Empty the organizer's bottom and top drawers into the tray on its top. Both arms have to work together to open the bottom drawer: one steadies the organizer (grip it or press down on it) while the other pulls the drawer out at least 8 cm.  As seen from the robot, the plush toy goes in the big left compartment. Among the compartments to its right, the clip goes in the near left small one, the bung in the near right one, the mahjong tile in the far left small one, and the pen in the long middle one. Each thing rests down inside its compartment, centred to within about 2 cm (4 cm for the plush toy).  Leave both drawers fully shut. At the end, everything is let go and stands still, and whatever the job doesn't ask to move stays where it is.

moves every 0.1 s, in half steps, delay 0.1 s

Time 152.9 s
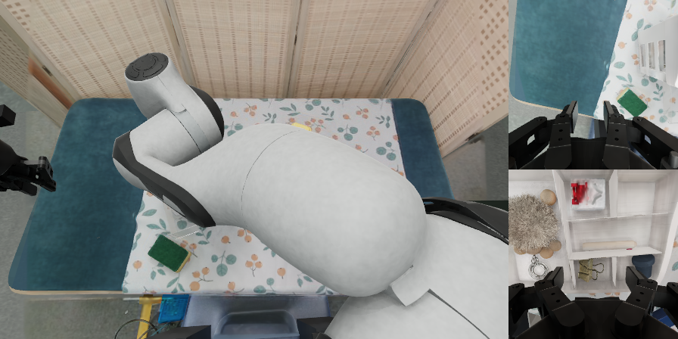C564 R458658331500600502593499538074e533558245 L386631305501600500597499523032e442550199

R537476386520498499505
R536496402516498501500
R540506400518498503500
R542508402520498503500
R545508396522498503500
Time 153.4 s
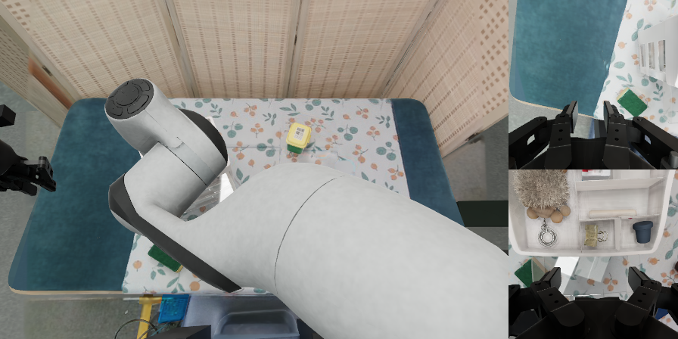C564 R460654318503599512592493539080e540552233 L386631305501600500597499523032e442550199

R538506412516498503500
R538506406518498505500
R540508406522498505500
R543514398526498503500
R538512414520498503500
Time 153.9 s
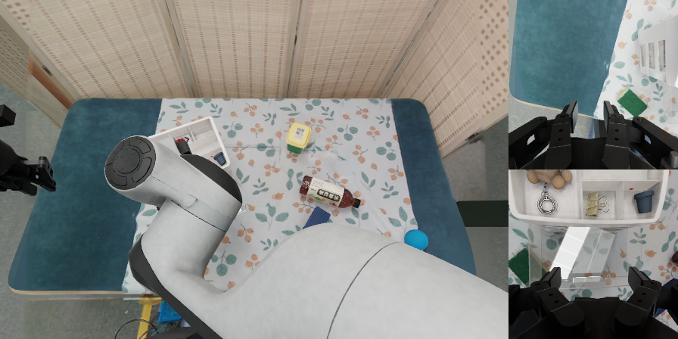C564 R464655305504597523591487539080e548549223 L386631305501600500597499523032e442550199

R538530418518498505500
R537548430518498505500
R539566434518498505500
R535584441514498505500
R530592453510500504500
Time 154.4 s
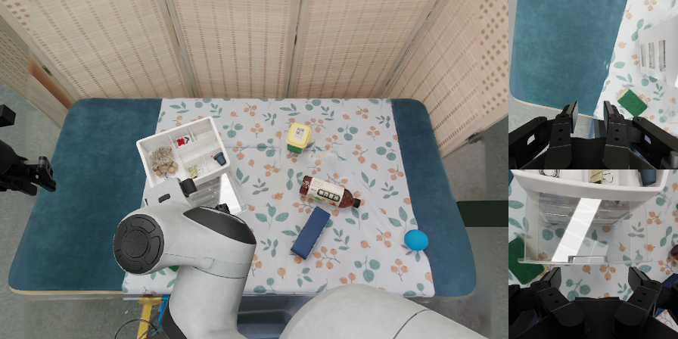C564 R468662293504594535591482538080e553549216 L386631305501600500597499523032e442550199

R521588481506500506500
R510584504504500506500
R497568530504498508500
R484556545506498508500
R473540559511498513500
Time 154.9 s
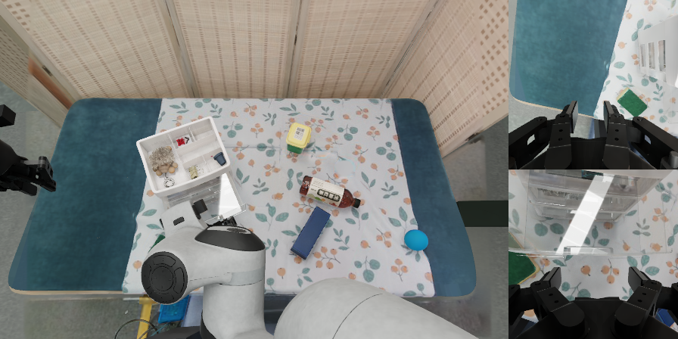C564 R470675293502591541590481538080e549549219 L386631305501600500597499523032e442550199

R463526568515498517500
R457520574519498521500
R457518576521496525500
R466516553513498521500
R468516549511496521500
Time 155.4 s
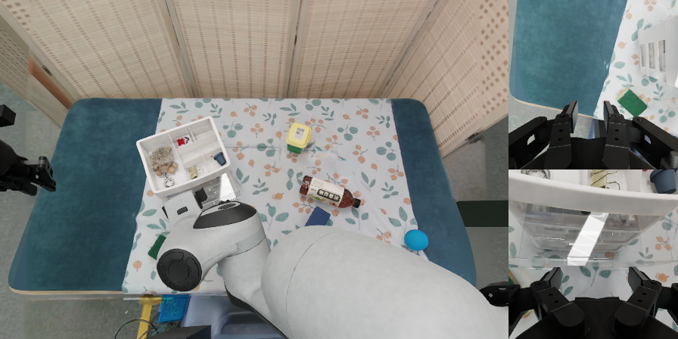C564 R465678307493583555591483537080e543551230 L386631305501600500597499523032e442550199

R470514543509496518500
R472512541511496519500
R479512529505498514500
R481512523501498514500
R483510519497498514500
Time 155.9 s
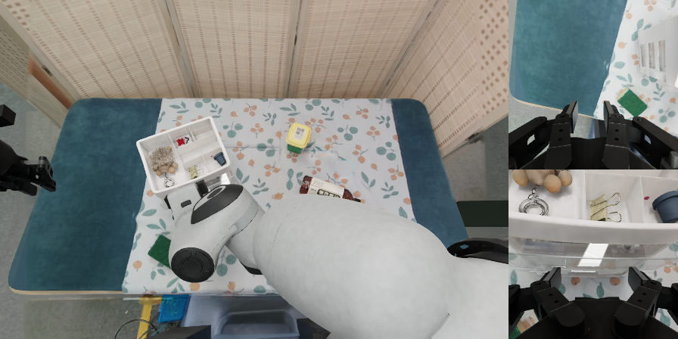C564 R461679316485576563592488537080e539553237 L386631305501600500597499523032e442550199

R485510515497496516500
R488510509495498514500
R490510508493498514500
R490510508493498512500
R490510508493498512500
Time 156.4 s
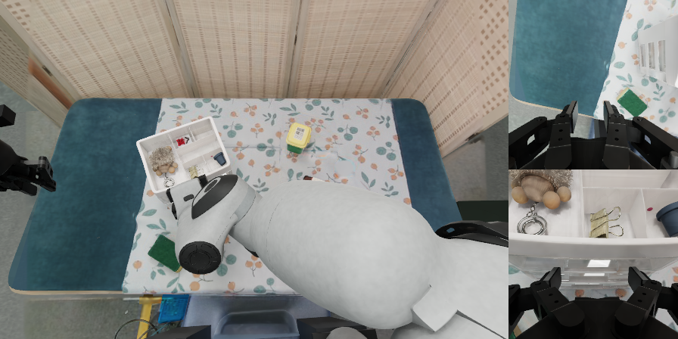C564 R459679320480574564593493537080e538555240 L386631305501600500597499523032e442550199

R492510508493498512500
R494510502492498510500
R496510496492498508500
R498510494494498504500
R500510492494498504500
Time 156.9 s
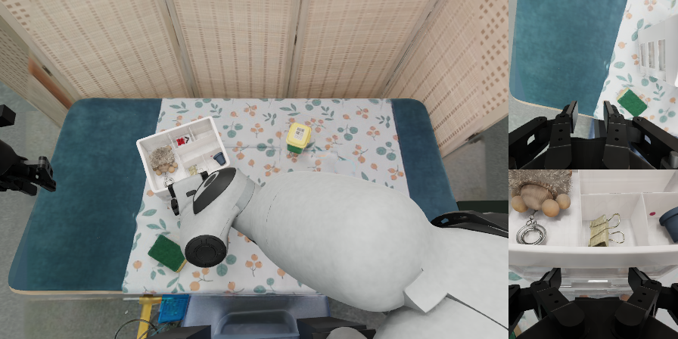C564 R457679323476573564593498538080e537556243 L386631305501600500597499523032e442550199

R500510492494498504500
R500510492494498504500
R500510492494498502500
R500508492
R500504494
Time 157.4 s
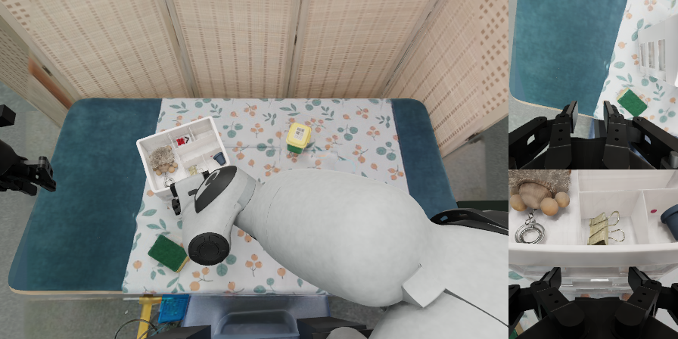C564 R457679323475574563593500538080e537556243 L386631305501600500597499523032e442550199

R498502494
R498498496
hold
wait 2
R509488472496500498500
R520480449492502496500
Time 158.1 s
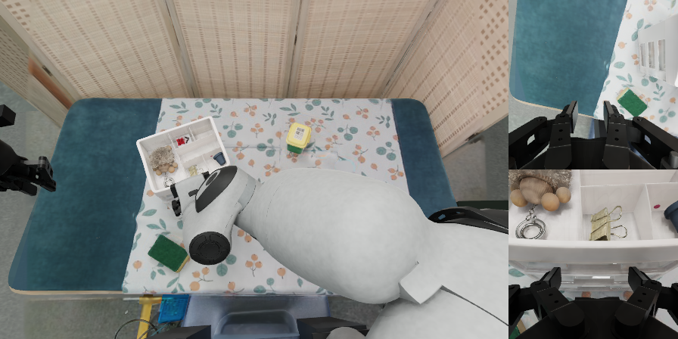C564 R457680322474575561592501539080e537556243 L386631305501600500597499523032e442550199

R533460429486502493500
R548438416484504489500
R551420422484504489500
R555416436486502489500
R554414446486502489500
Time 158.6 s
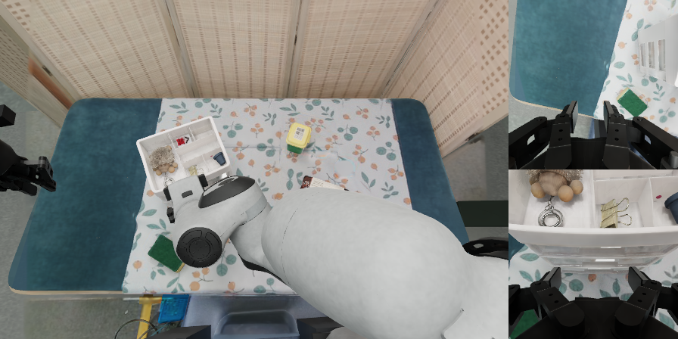C564 R457674313477582553592501538080e541553235 L386631305501600500597499523032e442550199

R552430452486502491500
R554422452483502487500
R550444456484502489500
R550428450479502487500
R551412444473502487500
